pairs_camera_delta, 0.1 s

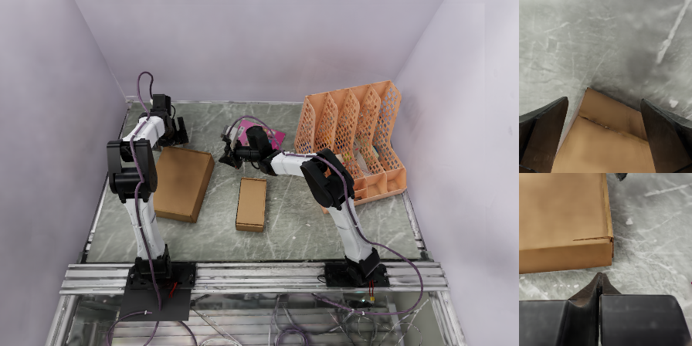R -144 -51 1065, -93 -5 37, 26 -81 53, 0. L -341 -107 1096, -18 6 98, 96 -22 19, 84. Camera 943, 4 -52 -85

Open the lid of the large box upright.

R: position x=-7 y=-4 z=+1 rotation rx=+1.0 ry=+0.2 rz=+1.6 | L: grip=-1
